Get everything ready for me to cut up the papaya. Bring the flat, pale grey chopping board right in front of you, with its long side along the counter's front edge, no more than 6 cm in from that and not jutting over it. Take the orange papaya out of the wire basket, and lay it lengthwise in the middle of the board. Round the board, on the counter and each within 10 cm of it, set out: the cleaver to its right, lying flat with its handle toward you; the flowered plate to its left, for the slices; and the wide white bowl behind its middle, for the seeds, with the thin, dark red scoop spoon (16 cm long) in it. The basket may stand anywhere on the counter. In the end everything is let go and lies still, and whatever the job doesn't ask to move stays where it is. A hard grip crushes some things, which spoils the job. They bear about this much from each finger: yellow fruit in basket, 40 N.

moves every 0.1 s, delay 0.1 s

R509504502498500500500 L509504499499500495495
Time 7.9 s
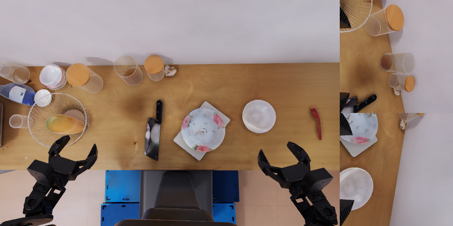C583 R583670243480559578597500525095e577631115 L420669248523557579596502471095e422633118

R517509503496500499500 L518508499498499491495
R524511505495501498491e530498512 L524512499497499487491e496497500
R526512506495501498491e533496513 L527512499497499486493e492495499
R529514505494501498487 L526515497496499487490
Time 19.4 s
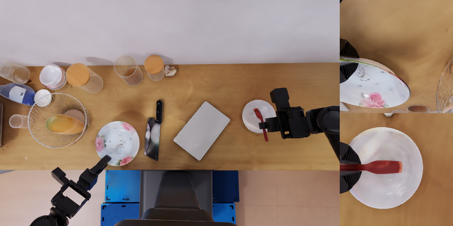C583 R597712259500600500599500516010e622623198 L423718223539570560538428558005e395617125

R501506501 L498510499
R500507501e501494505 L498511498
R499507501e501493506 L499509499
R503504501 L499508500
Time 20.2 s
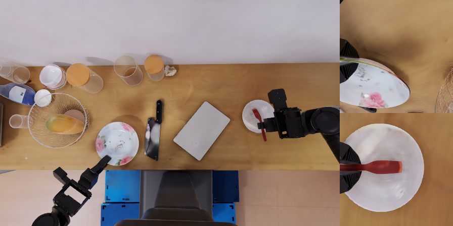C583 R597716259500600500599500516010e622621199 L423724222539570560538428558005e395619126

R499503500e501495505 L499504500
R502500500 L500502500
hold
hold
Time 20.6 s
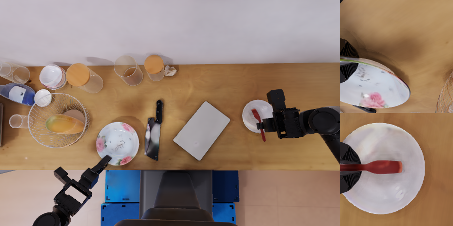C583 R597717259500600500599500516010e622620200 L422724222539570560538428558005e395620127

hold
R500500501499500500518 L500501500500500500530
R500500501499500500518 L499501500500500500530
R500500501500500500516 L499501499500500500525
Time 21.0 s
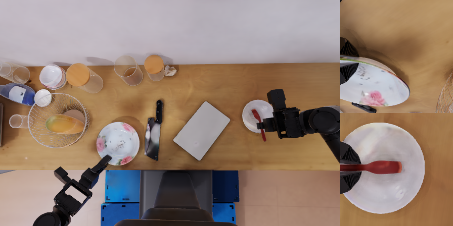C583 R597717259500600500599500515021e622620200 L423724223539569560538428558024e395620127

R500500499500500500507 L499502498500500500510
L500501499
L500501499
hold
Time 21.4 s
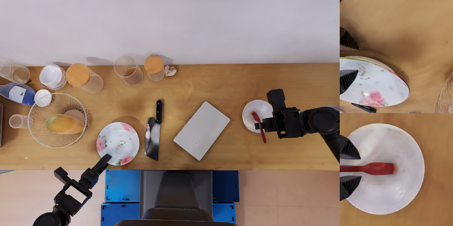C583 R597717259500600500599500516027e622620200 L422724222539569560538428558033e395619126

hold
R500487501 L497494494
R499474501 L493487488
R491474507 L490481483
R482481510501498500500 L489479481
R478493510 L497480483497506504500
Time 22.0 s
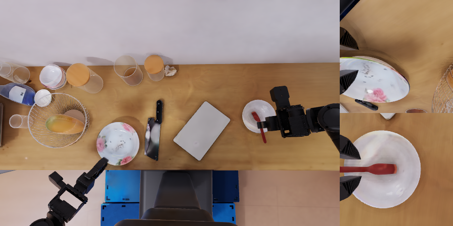C583 R594708261500600499599500516027e622618201 L419718217539569561538428558033e394612124

R481501509 L505481486495512507500
R483504507500499500506 L515484494495517507500
R483503507500499500506e493500512 L518490498495518508500
R482503508500499500506e493499513 L524492502496518508500
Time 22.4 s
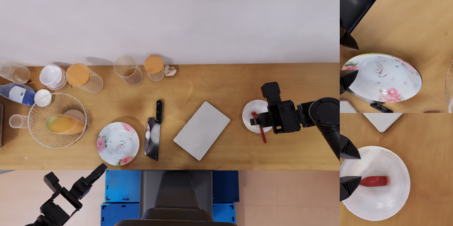C583 R587709264500600500598500517031e620621206 L423713213542578547557437553033e390605126

R483503508 L528493503496517508500
R482504508500498501500 L530495503496515507500
R483504508 L532496504497513506500
R483504508 L533497503498511505505
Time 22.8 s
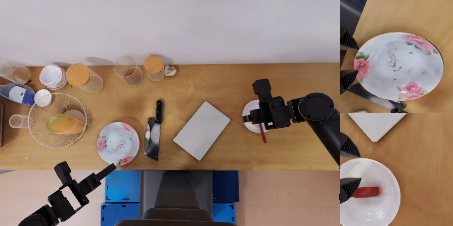C583 R580710268500600500598500519034e616622211 L435712213541586532575449542034e384607133

R483504507 L533497504499509504505e495516512
R482503508500499500505 L533498504499508504505e496519513
R483503508500498500505 L533498504499508504500
R482503508500498500505e491500512 L533498504499509504500
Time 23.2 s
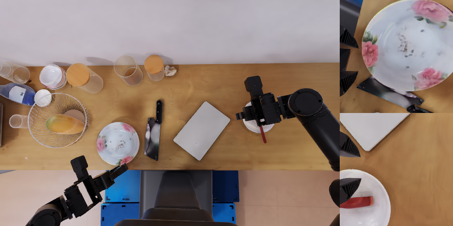C583 R574711271500600499598500521037e613624215 L446712213538589526582455535039e382613139

R484504507e491499512 L533498504499509504500
R483503508 L533498505499509504500
R483504507 L534498505499508504500
R482503508501499500500 L534497505499508504500
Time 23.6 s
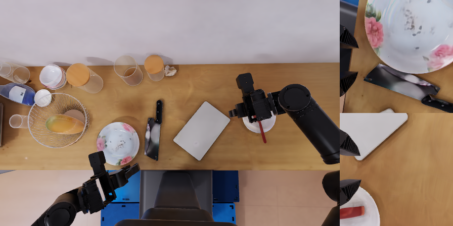C583 R568713274500600499598500522039e609625219 L457712214533592519589463526039e381623148

R483503507 L534497505499509504500
R483503508500498500505 L534497505499509504505
R484504508500498500505 L534498506499508503505
R483504508500499500505 L534499505499508503505
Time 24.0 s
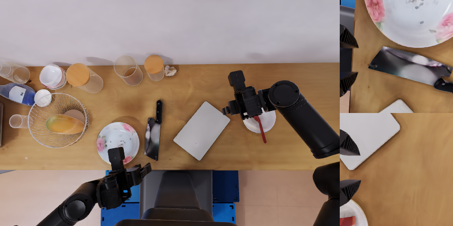C583 R561714277500600500597500524042e604627223 L470711214528595513594470516042e388638155

R483504507 L533499505499508504500
R483503508500499500500 L533499505499507504500
R483503508 L533500505499506504500
R483503508 L533501504498505504500
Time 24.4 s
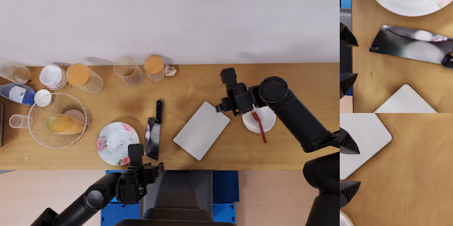C583 R554716280500600499597500525045e598628227 L483712215521597509597478506044e400652165

R483504508500499500500e487498510 L533501503498504503500e527522526
R484504508501498500500e487497511 L532502503498503503500e501508558
R484503508 L531502503498502504500
R483503508 L527504505499502505500
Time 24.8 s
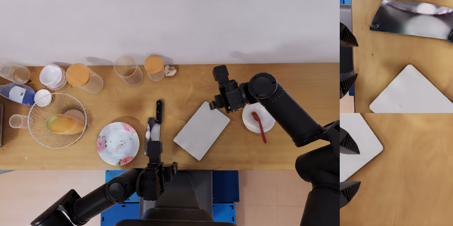C583 R548717283500600500596500526045e593628231 L495712215518598505598482506044e407657181

R483503508500499500500 L528504505500501505500
R483504508 L528505504499499505500e524487579
R483504508 L528504504499499505500
R484503507500498500505 L527505506500497505505
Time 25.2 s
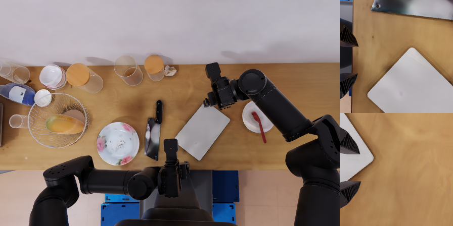C583 R541719287500600500596500528045e586628235 L508714216511599502599489509045e417653212

R486502507500498500505 L529506505500496504505
R486502506 L528507504499494504500
R487503506 L527507503499493504500e543492527
R492502503 L517504503500496503500e528490521
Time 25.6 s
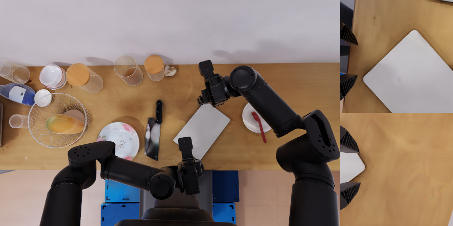C583 R536720289500600500596500529049e581628237 L518717217506600501598494518049e430651223

R497500502 L514503503500497502500
L514504503500495502500
L517504501499495502500
L513503501499496501500e520493510
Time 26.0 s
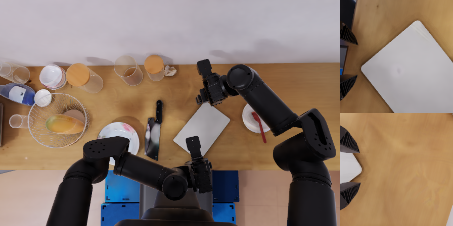C583 R536720289500600500596500529049e579628238 L524718217503600501597497523049e439649227

L510502501499497501500e517490512
Re503495502 L507502503
Re503495502 L507502502500498501500
L506502501
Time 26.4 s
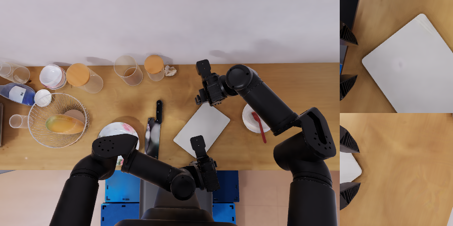C583 R535720289500600500596500529049e579627238 L527719218501600501596499526049e446647229

L506501499500498501500e513492508
L506501500e513489510
L506500503501499501500
L504501502
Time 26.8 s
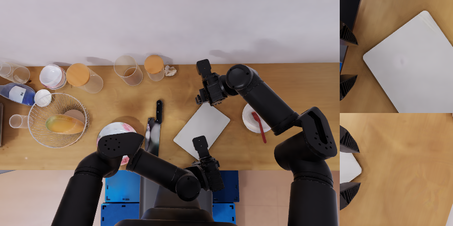C583 R536720289501600500596500529049e579627238 L530719218500600500596500529049e449645231

L502500500
Le502496504
Le502496504
hold
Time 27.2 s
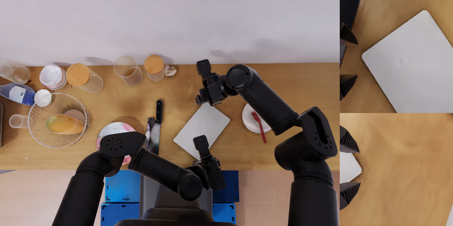C583 R536720289500600500596500529049e580627238 L530720218500600500596500529049e451645232

hold
L501500498
hold
hold
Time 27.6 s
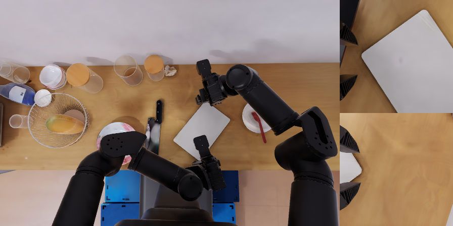C583 R536720289500600500596500529049e579627239 L530719218500600501596500529049e451644232

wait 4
R500509500 L499509499
R501518501 L499518498
R501523500 L497524497
R501523499 L497524497
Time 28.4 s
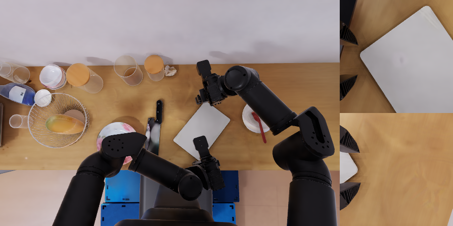C583 R536726290500600500596500529049e578628238 L530726217500600501596499529049e451646230

R501517496 L497519501
R501512492 L497513505
R501507490 L497507509
R503503489 L497503511
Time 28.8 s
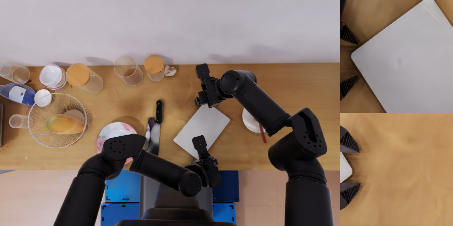C583 R536730288500600500596500529049e577630237 L530730218500600500596500529049e450647229

R504501491500503500500 L493501506500502500500
R505501491500506501500 L489500501500506500500
R507502489500508500500 L485500498500509500500
R508502488499509500500 L483500497500510500500
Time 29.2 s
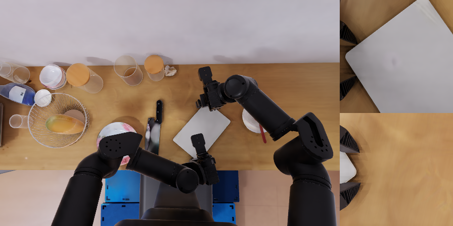C583 R538729285500600501598500521049e583632234 L526730218501600500598500521049e447646231

R508503486499510500500 L481501497500510501500
R510503485499511500500 L480501497501511501500
R510503483499512500500 L479501497501512500500
R511503482499512499500 L478501497501513500500
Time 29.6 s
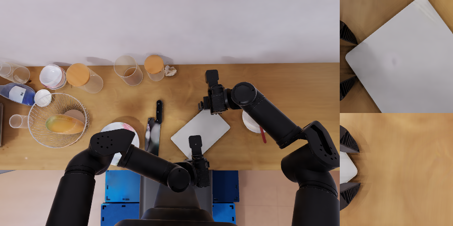C583 R541729281499600501600501505050e589635228 L519730216501600500600499505049e441642234

R511504480499513499500 L477500498500513501500
R510504478499513500500e518513474 L477500499500513501500
R511504476499513500500e518513473 L477500500501514501500
R510504474499514500500 L477501500501514501500
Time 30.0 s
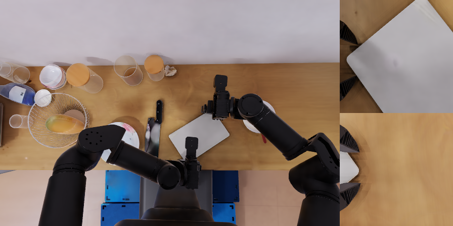C583 R544729275499600502599501485050e596638219 L511730215501600500599499485049e434638237

R510505473498513499500 L477501501500514501500
R510505472498513499500 L478501503500514500500
R509506472498513499500 L479500504501513500500e484490503
R508506471498512500500 L480500504501513501500e486491502
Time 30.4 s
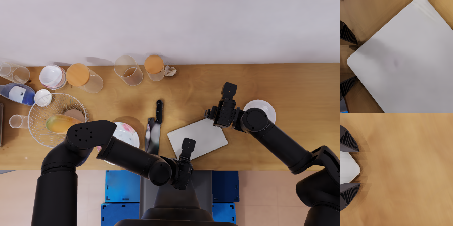C583 R547728268499600502595501469051e602641210 L503730215501600499594499465049e430633240

R500500500500500500500 L500500500500500500500
R500500500500500500500 L500500500500500500500
R496501511500497500500
R497500510 L495501502
